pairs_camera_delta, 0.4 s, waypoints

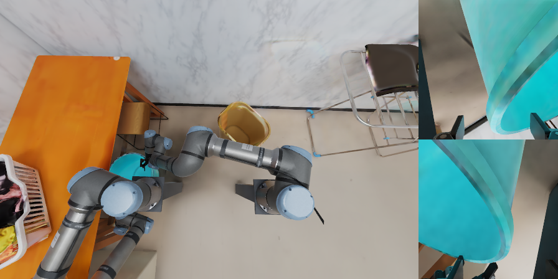R -449 233 1138, -15 89 43, 91 -4 40, 87. L -479 369 1126, 15 -54 83, -79 -57 -23, 75. Camera 1514, 0 -27 -96

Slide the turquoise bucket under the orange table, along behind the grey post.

R: position x=+3 y=-15 z=-6 rotation rx=+0.0 ry=+0.0 rz=+0.1 grip=+1 | L: position x=+1 y=-12 z=+16 grip=-1
